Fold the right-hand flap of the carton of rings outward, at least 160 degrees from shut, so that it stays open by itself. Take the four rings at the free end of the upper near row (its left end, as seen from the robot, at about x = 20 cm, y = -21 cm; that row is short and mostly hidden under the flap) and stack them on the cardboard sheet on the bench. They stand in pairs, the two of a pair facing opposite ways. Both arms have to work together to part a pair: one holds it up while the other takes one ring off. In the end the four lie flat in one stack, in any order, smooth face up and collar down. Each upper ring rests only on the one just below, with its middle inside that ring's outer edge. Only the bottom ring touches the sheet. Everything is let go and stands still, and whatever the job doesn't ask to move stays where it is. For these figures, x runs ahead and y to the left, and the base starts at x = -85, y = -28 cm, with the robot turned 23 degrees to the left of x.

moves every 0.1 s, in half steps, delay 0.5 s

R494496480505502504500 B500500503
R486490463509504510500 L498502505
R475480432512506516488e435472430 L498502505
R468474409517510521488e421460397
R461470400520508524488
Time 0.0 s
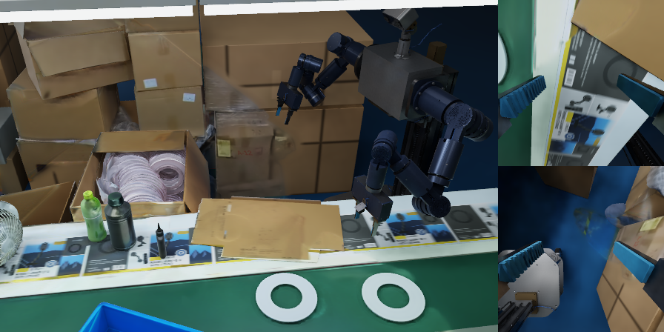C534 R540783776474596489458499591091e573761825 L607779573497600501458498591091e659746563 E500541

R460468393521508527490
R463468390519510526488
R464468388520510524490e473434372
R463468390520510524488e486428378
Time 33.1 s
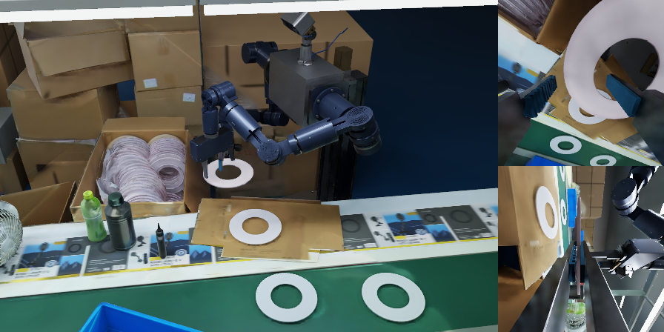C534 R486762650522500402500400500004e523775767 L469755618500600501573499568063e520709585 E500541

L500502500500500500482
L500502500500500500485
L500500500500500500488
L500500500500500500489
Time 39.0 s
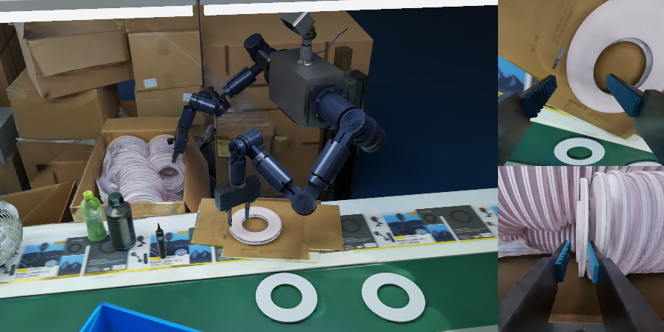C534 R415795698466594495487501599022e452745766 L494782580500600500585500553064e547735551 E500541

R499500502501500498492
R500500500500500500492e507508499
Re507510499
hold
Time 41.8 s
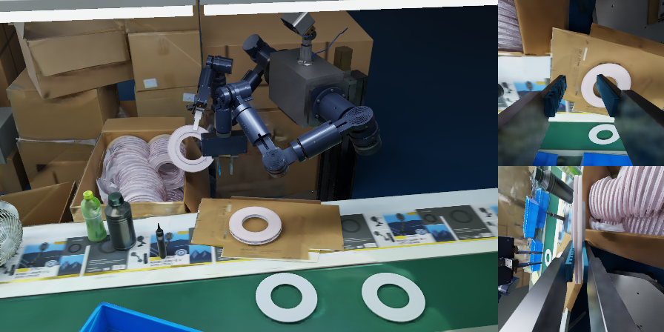C534 R448742672487559420475576560008e469758758 L480749612500600500599500517038e524708574 E500541

R581554453463486475492 L485496535500510500500
R560540464474490481492 L489498523500508500495e497500534
R537526478483494485492 L494498517500506500495e498506528
R518512491492496494492e500502509 L497500510
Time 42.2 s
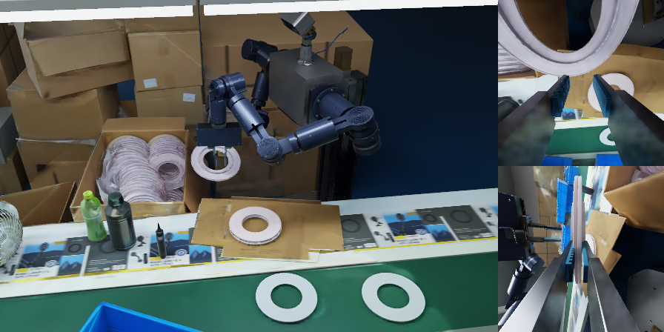C534 R469752659510528404485595526008e500774768 L475748624500600500600500504029e520705586 E500541

R503504499e490502511
hold
hold
hold
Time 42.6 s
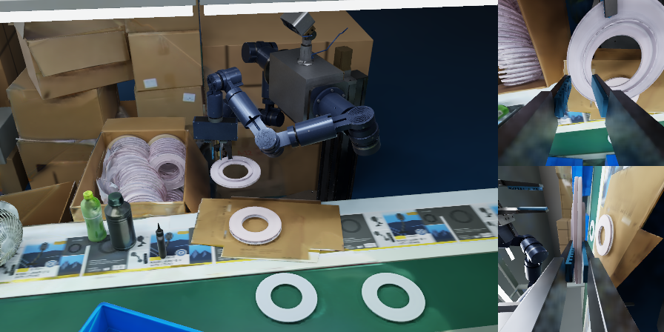C534 R484761650521502402498600502008e516776772 L471746631499600500600501497026e518702593 E500541

hold
R500502500500500500508 L506518501
L513536502501500498500
L517552502503500495500
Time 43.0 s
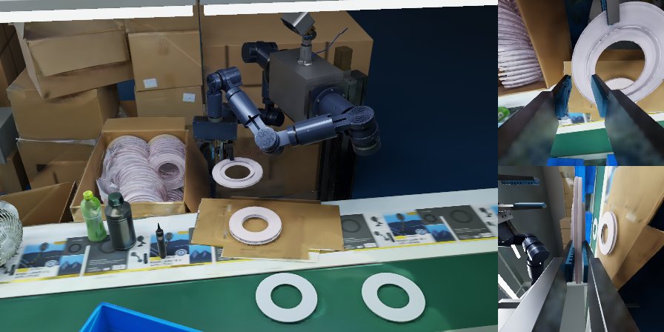C534 R485762650522500403501600500008e516776773 L471747632499600500600501496025e518702594 E500541

R498500499500500500508 L517560502
Re485502517 L509550500
Re481502522 L503536499
L502518501e503518508
L500504500e501508512
hold
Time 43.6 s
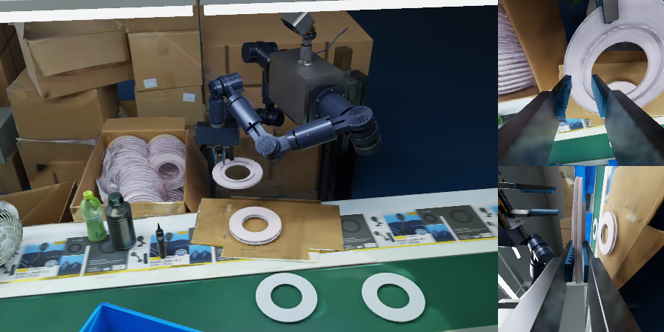C534 R485762650522500403501600500009e516776773 L474755633501600501600499494025e519709593 E500541

hold
hold
hold
L502500501499500497487
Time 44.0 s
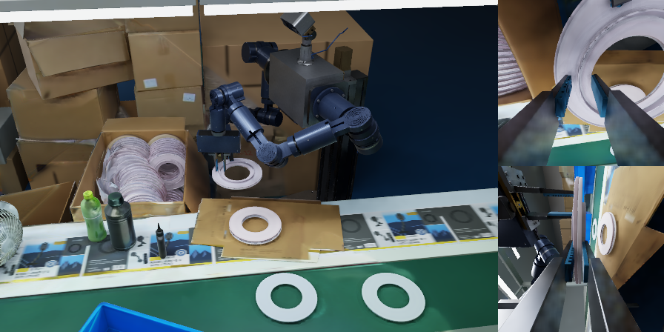C534 R485763650522500402500600500009e514776775 L475761632501600501600499496025e520715592 E500541

L502502501499500497487
L501502503500500500484
L502500501500500500487
L514500503500500500495
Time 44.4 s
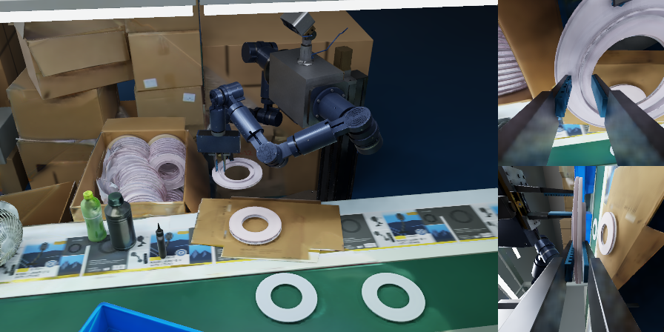C534 R485763650522500403501600500009e514776775 L474761632501600501600499496025e520715592 E500541

L529500505500500500495
L537500511501500498495
L537502516
L532502520
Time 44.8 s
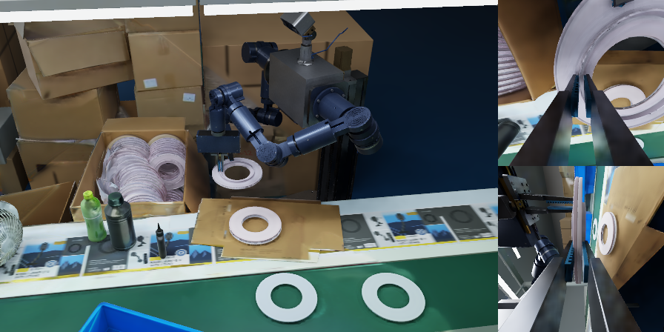C534 R485762650522500403501600500009e514776775 L475761632502600501600498496006e520715593 E500541

L531500524
L526500528
L524500534e497490507
L519500534e495484506
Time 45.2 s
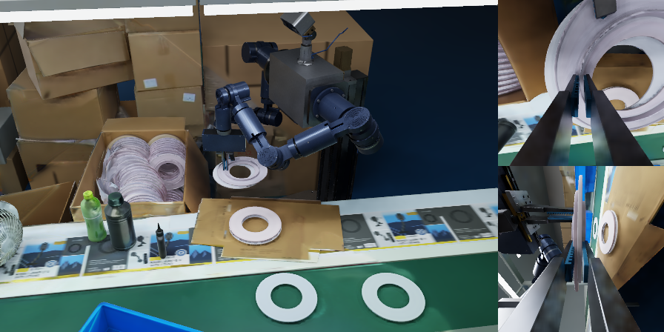C534 R486762649523500403501600500009e514776775 L480761634501600502600499497006e521719592 E500541

L514500531
L506496519500502500514
L502494505500500500512
L499478497
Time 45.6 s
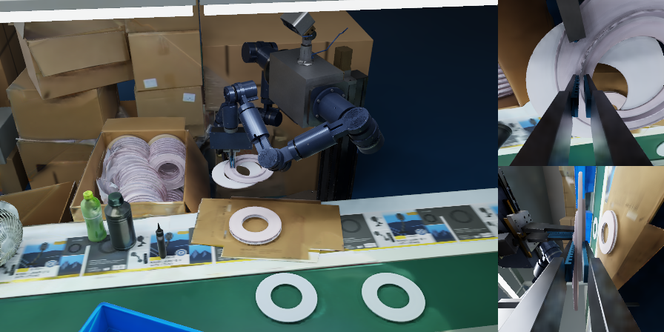C534 R486762649523500403501600500009e514776775 L487761639502600501600498497006e521721595 E500541

L496462494498496499500
L482476469498472499514e494472479
L471496446498452499514e500484462
L468502433496446498516
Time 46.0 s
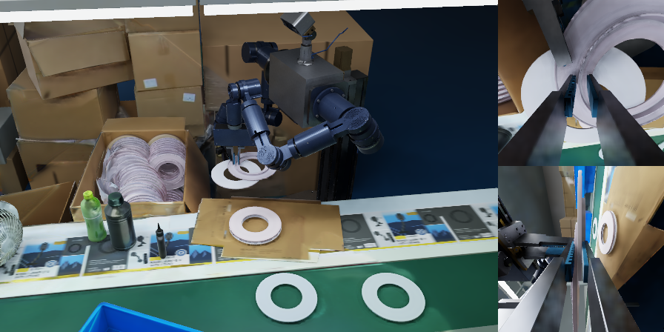C534 R485763650523500403501600500009e514776775 L489761644502600501600498496016e521719596 E500541

L466504432499444497513
L467506435499446497516
L468506438498448499513
L476504453498462499508
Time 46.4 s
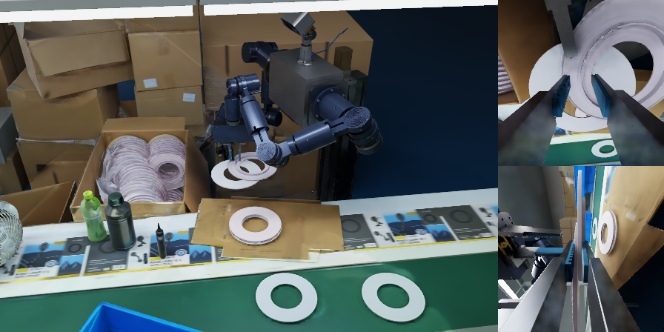C534 R485763650523500403501600500009e514776775 L488756642502600501600497504029e520716595 E500541

L484502468498474499506
L492500485500486500500
hold
hold
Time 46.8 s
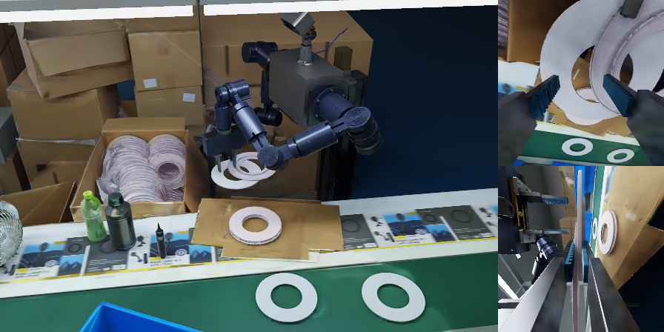C534 R485763650523500403501600500009e514776775 L480757626503600501587496550057e521715588 E500541

hold
hold
L495516493501496503500
L490532484502492505500
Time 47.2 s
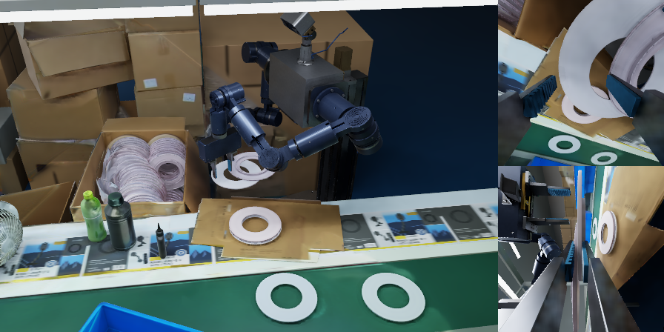C534 R485763650523500403501600500009e514776775 L477757620503600501577497563063e521715585 E500541

L494540488501494503500
L499542497
L500526500500498500486
L500508500500500500486
L500502500500500500482
L500502500500500500485
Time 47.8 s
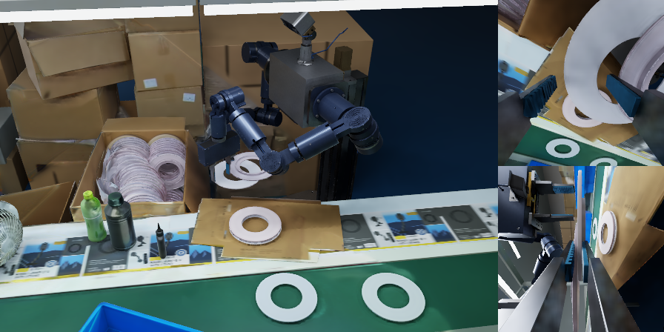C534 R485763650523500403501600500009e514776775 L476761618500600502575498566063e523718583 E500541

L500500500500500500489
L501500498500500500489
L501500498500500500489
hold
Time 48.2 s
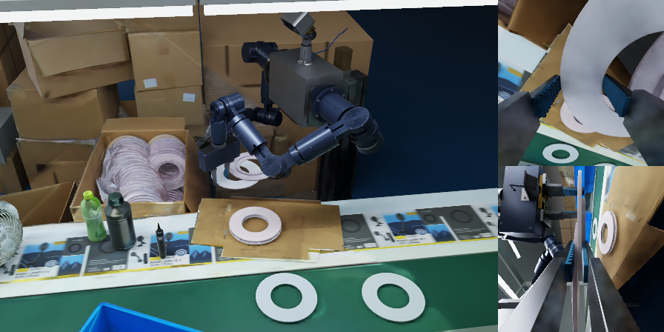C534 R485763650523500403501600500009e514776775 L476765618500600502574498567049e524721582 E500541

hold
R501500503500500500514
R502500505500500500508
R510500520
R517500533
R524502534e514500545
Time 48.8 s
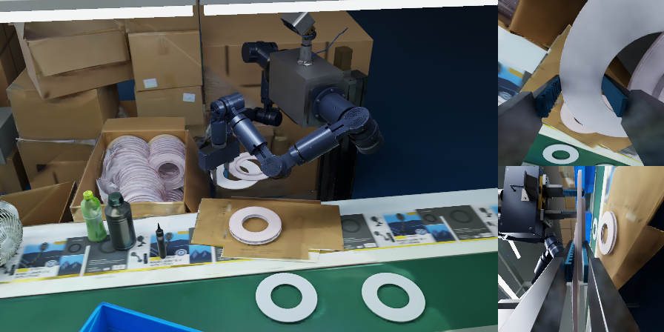C534 R485763650522500403501600500009e514776775 L475765618500600503574498567048e524721582 E500541

R527502531e515498547
R518498518500500500483
R506494505500500500483
L495508482
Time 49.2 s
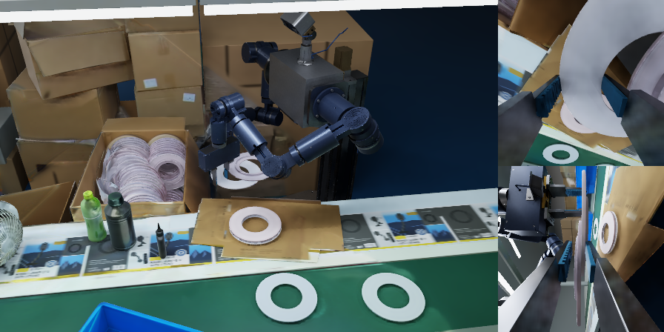C534 R486761652522499402501600499017e515776777 L475765618500600502574498567048e524721582 E500541

Re487500514 L493516463
Re483500516 L517526437500506500490
L538534416498512499490
L550540404498512499490
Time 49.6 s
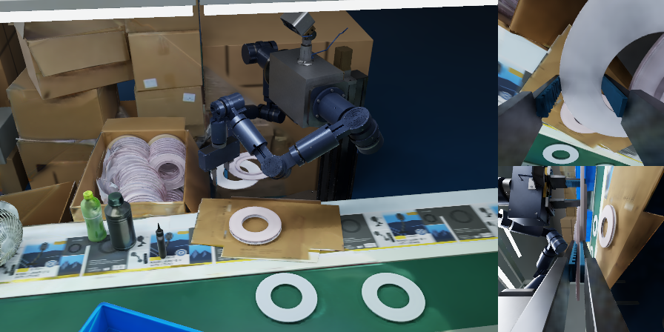C534 R490761658522499402501600500004e518776784 L475765618500600502574498567048e524722581 E500541

L557540401497514501490
R499500502503500488497 L558542402497514501490
R497498505505500476497e491500514 L557544403498512499490
R497496510509500458497e498500513 L538556434499508497490
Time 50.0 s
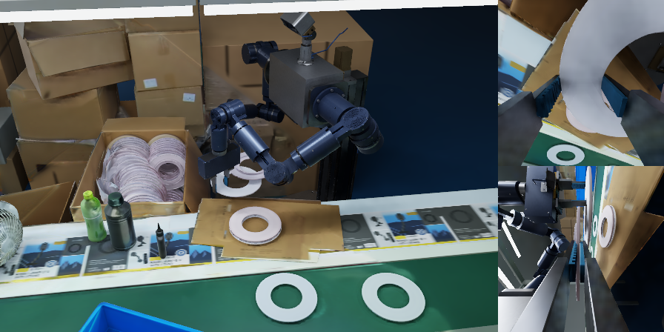C534 R490761658522500402500600500004e516776786 L477769608499600502576500564048e528725574 E500541

R498496513512500442497 L518566467
R498498513517500424497 L508552488
R497498512522500408497 L504536497
R496500503522500404497 L500516500500500500514
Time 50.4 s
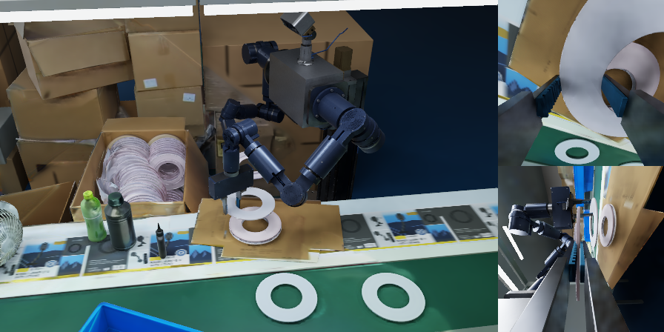C534 R490761658522500402508600501004e517776786 L489778587499600500583501555048e540733558 E500541

R496504494521500401497
R495502491521500401497 L500498500500500500507
R497504492523500402497
R499504488523500402497e524498465 L500480500e496500505
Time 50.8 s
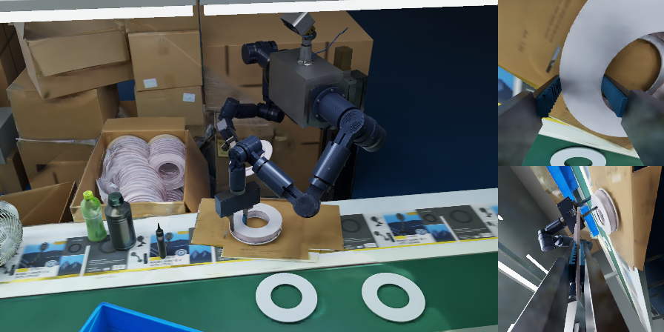C534 R489760660522500402557581513004e517776786 L493789580500600500584500554048e550739552 E500541

R498504486521500401497e524496460 L500462500e489490504
R499502479521500401497 L494436508
R501500476521502401497 L486414515499498502500
R501500476520502403497 L472406531501494503500
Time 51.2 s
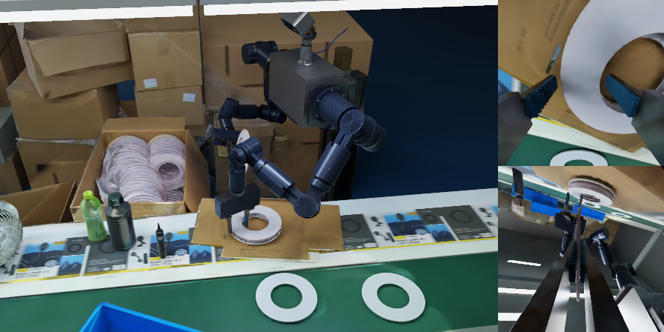C534 R489760659522499402597513522004e521776782 L493790580500600500584500554062e550739552 E500541

R501500476521500406497 L463402544502492501500e441418520
R501500480518500422497 L457408557500492500500e439412530
R500498482513500437497 L451416563499492502500
R499500488509500455497e491502500 L448442579499490502500
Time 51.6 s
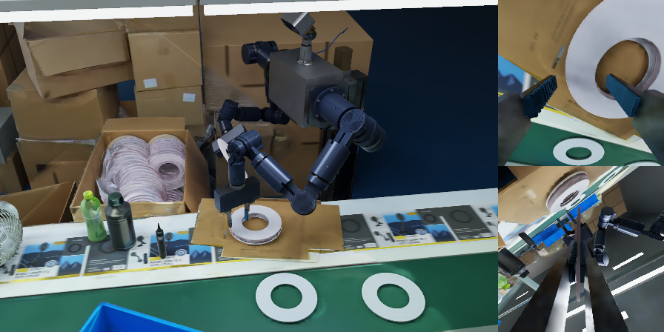C534 R488761656522499402576437517004e525775774 L493780580500600500584500554063e546735553 E500541

R499500493505500471497e487504514 L445466594500490500500
R499502497504500487497 L449482595500492500500
L452490593500494500500
L464496569500496500500
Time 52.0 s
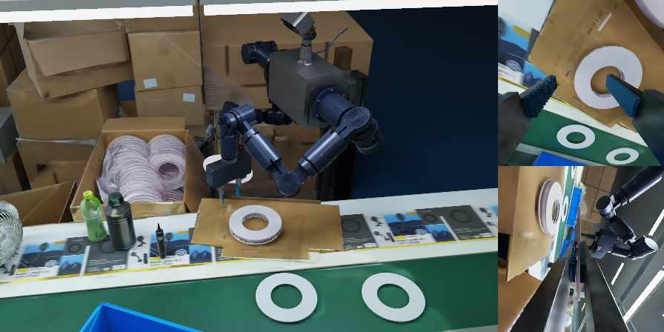C534 R489761651521499402519402505004e528774767 L485760590500600500580500560063e534720560 E500541

Re487506518 L476496549499496502500
Re486506520 L489498523e493502532
Le498510513
hold
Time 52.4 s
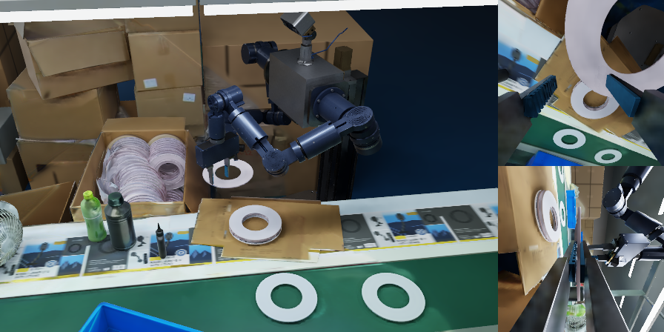C534 R489762649522499402499400500004e526774767 L474754609501600500575499566063e524710576 E500541

hold
hold
L499512497501500498500
L496526494504500497500
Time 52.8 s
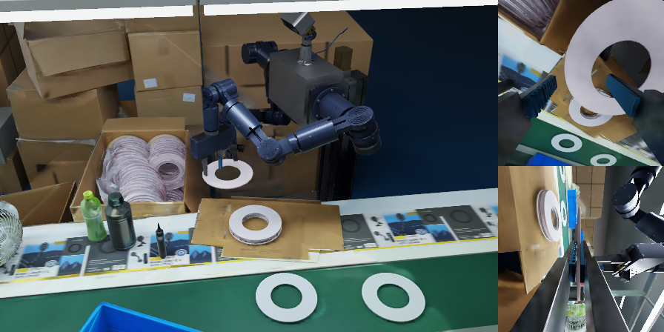C534 R489762650521500402500400500004e525775769 L469753618499600500573501568063e520707585 E500541

L497540492
L497548492502500496500
L499542497
L500532500e505534509
L500518500500500500487e504528511
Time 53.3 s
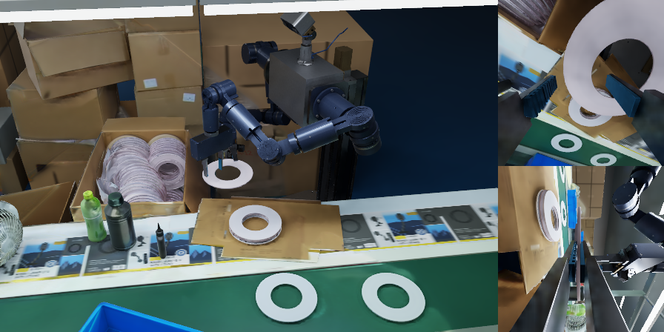C534 R489762650521500402500400500004e525775769 L469754618500600500574500567063e520708585 E500541

L502506501500500500487
L500502500500500500482
L500502500500500500485
L500500500500500500489
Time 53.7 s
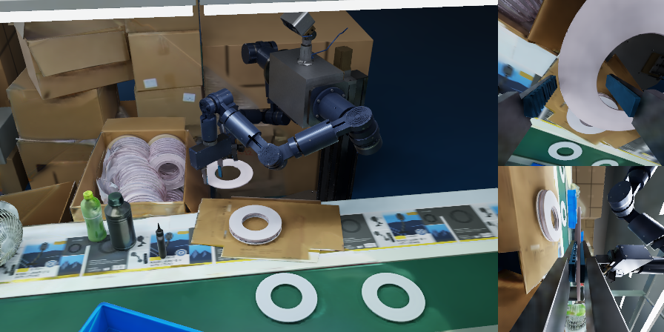C534 R489762650521500402500400500004e525775769 L468763617502600502574497568063e521713585 E500541

L500500500500500500489
L500500500500500500489
hold
R500500500500500500514
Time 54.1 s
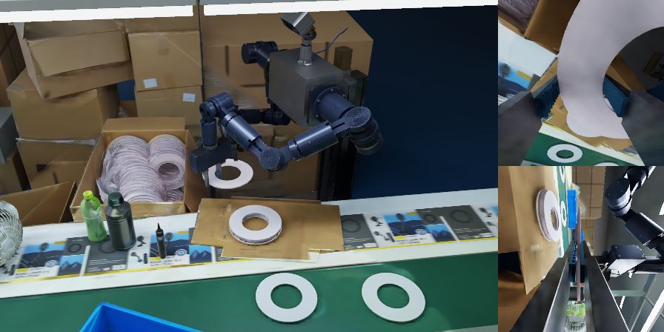C534 R489762650522500402500400500004e525775769 L468766617502600502573497568048e522716586 E500541

R502500501500500500513
R501500512500500500509
R498500521500500500505
R496500545 L513500482
R495502564e506504552 L524502465
R497502556 L541514438500504500490
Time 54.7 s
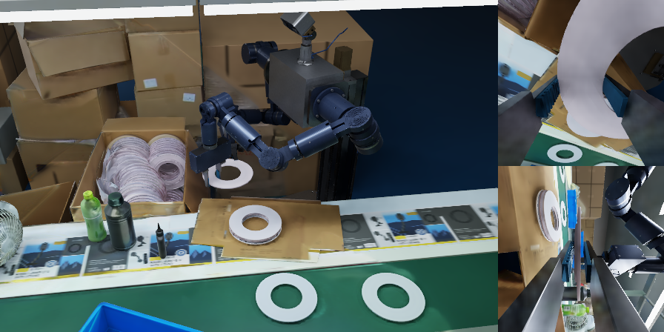C534 R489762650522500402500400500015e525775769 L468766617502600502573497568048e522716586 E500541

R498502546 L555528418499510502490
R500502522 L563538406499512502490
R502502505 L565542402499512502490
L565544402497514501490
